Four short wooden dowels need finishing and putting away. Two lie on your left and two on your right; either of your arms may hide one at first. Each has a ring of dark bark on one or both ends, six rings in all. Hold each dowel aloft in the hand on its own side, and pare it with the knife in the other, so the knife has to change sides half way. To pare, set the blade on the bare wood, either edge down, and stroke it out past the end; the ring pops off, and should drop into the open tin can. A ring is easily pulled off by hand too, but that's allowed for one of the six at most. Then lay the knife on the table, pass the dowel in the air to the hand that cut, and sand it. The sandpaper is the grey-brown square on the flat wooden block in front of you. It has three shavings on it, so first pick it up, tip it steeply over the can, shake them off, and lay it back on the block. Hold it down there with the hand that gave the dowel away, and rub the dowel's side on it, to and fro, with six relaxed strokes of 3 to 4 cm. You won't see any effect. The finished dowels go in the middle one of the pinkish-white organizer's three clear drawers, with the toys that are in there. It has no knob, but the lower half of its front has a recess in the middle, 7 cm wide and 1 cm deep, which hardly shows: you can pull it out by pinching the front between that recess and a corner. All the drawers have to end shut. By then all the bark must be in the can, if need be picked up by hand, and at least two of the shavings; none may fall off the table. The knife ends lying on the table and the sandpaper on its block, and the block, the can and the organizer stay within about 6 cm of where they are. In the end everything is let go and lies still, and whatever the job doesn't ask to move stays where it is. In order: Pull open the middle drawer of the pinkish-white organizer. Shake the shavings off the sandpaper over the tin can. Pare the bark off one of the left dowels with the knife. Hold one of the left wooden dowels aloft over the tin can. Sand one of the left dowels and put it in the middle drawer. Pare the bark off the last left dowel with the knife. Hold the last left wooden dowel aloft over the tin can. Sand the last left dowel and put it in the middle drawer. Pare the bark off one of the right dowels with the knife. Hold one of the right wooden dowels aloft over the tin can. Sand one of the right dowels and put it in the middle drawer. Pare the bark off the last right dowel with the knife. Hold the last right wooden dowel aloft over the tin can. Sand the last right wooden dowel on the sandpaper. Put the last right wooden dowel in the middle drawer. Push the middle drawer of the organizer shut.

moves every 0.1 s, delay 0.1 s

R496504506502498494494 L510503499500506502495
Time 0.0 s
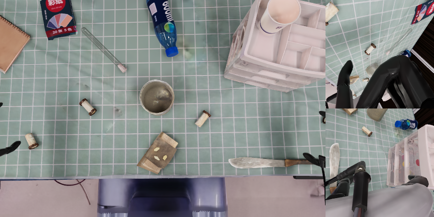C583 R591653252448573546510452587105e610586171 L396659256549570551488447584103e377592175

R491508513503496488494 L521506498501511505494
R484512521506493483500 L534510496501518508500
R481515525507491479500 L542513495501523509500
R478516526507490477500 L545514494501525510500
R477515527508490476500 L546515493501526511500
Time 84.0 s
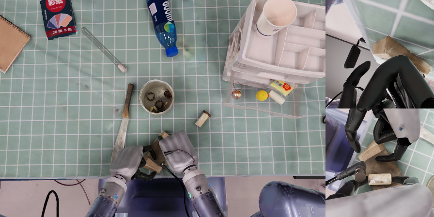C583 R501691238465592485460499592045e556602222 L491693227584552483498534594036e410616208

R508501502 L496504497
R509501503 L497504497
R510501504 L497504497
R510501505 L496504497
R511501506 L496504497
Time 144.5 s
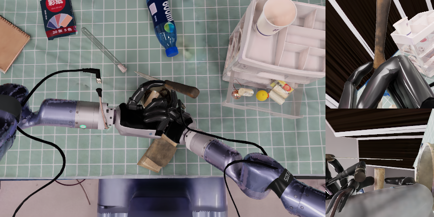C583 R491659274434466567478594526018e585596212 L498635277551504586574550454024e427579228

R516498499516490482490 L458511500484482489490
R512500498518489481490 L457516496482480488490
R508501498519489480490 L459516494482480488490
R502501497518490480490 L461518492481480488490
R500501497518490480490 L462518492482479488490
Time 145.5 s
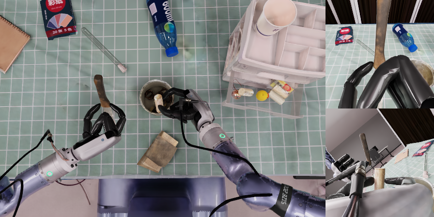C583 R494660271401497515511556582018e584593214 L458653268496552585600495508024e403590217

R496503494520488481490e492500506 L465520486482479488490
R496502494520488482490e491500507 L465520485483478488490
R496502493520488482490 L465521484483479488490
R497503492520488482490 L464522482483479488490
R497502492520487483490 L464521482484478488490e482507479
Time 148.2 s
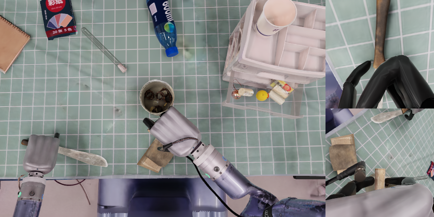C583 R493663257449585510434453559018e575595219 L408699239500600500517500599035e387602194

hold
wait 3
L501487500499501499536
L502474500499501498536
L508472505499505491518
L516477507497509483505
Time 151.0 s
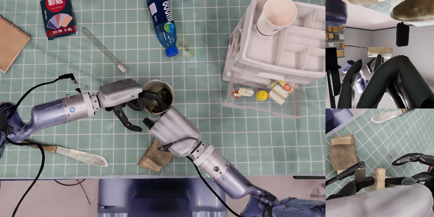C583 R493663257449585510434453559019e575594219 L488659262570523433569500572068e417587225

hold
L504504496
L508508493
L510509491
L510508492
L506504495500500500460
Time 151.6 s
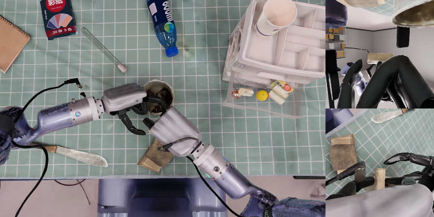C583 R493663257449585510434453559019e575594219 L491662259570524432570500572068e417588225

L502501498500500500460
L500499501500500500460
L500500501500500500460
L500500501500500500460
L500499501500500500460
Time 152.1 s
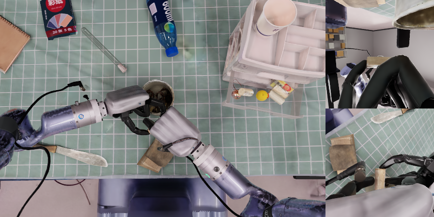C583 R493663257448585510434453559019e575594219 L492663258570523432570501572048e418589225

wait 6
R500501500500500500530
R500501500500500500530
R500500500500500500517
R500500500500500501505
hold
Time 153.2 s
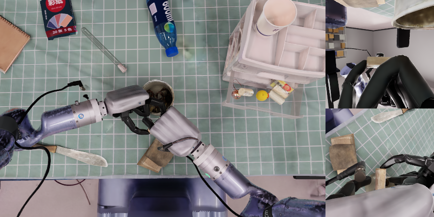C583 R493663257449585510434453559035e576594219 L492663258570523432570501572048e418589225

hold
hold
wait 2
R504491496499501500500
R508482491498502501500
R513487488491508504500 L502507498504497504490
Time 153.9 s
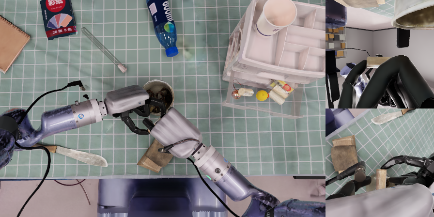C583 R494660255448585509435454560035e578594218 L492663258570523432570501572048e417587225

R517498487485513506500 L504513495508494508490
R518508485481516507500 L505514492508493509490
R518512485480518508500 L504514493508492510490
R517516483479518508500 L504514493507493510490
R516519482479518507500 L504512492505494509490
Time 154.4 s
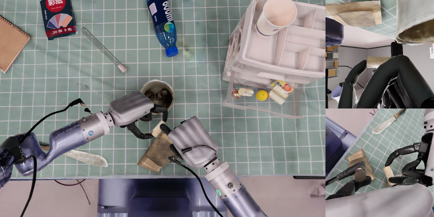C583 R503664247439579497460472587035e584595213 L494671255569549446563498578048e413584224

R515520481479518507500 L505512492506494509490
R514521481479519507500 L505513492506494509490
R512521482480519507500 L508514490505493510490
R510521482480519507500 L509515488507494512490
R504521484480519507500 L510516485508493515490
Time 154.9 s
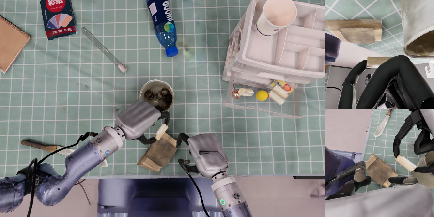C583 R510675237429569491494506600035e586603208 L496677253560570462556498583048e418585225

R499521487480520507500 L510518485510492518490
R492520491482520507500 L511516484510492519490
R488519493483519507500 L511516483510492520490
R486518498487516505500 L509517488507494514490
R486516502491512503500 L507521490503496508490
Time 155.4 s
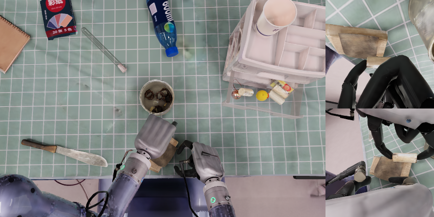C583 R507685233420559497524537590035e581612206 L501686247536592482545500589048e443592227

R487515505496506502500 L500518495502498504490
R490515507 L499514493
R496512503 L496511494
R499509498 L495509494
R502509495 L497505496
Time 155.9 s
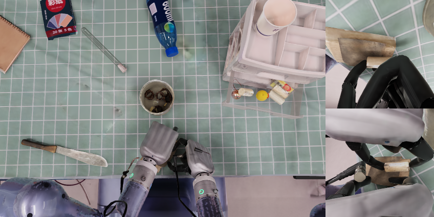C583 R504692234419558499528540587035e576617205 L500692245533593485543499590048e449599225

R503509495 L498503498
R502506496 L498503498
R501505497 L499503498
R501504497 L499503497
R502504497 L499503498
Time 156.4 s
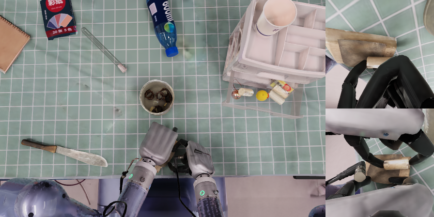C583 R504693234418557500528539588035e576618204 L500692245534593486543498590048e448600225

R502504497 L499503498
R501504497 L499503498
R501504497 L499503498
R502504497 L499503498
R502504497 L499503498
R501504497 L499503497
R501504497 L499503498
R502504497 L499503498
R502504497 L499503498
R501504497 L501500500
R501504497 L502497502
R502504497 L500498501
R502504497 L498500501
R501504497 L496500503
R501504497 L493500505
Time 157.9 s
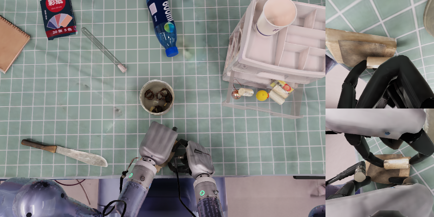C583 R504693234418557500528539588035e576618204 L499692245533593484544500590048e447599225

R502504497 L491500506
R502504497 L492500506
R502504497 L492500506
R502504496 L491500506
R502504496 L491500506
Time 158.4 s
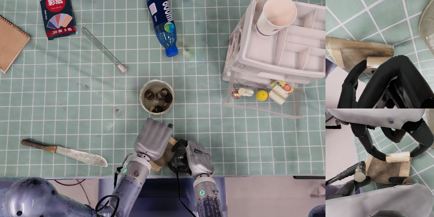C583 R504693234418557500528539588035e576618204 L495692248533593484544500590048e444598226

R502504497 L492500506
R502504497 L497500501
R502504496 L503500496
R502504496 L506500493
R502504497 L509501491
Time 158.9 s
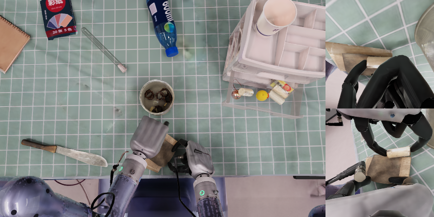C583 R504693234418557500528539588035e576618204 L494692248533593485543499590048e443598226

R502504497 L509501491
R502504496 L509501491
R502504496 L509500491
R502504497 L510500491
R502504497 L510501491
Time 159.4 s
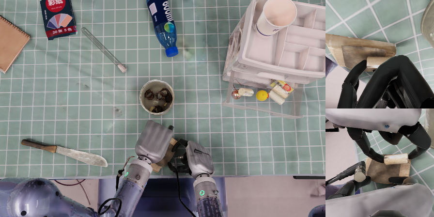C583 R504693234418557500528539588035e576618204 L498692245533593485543499590048e446599225

R502504496 L509501491
R502504496 L503501496
R502504497 L498501499
R502504497 L494501502
R502504496 L492501504
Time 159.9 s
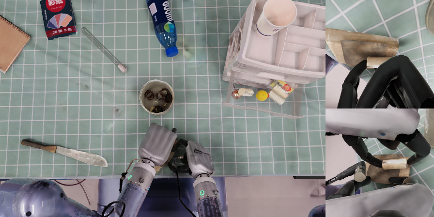C583 R504693234418557500528539588035e576618204 L499692244534593485544499590048e447600225

R502504496 L490501506
R502504497 L489501507
R502504497 L491501505
R502505496 L492501504
R502505496 L493501504
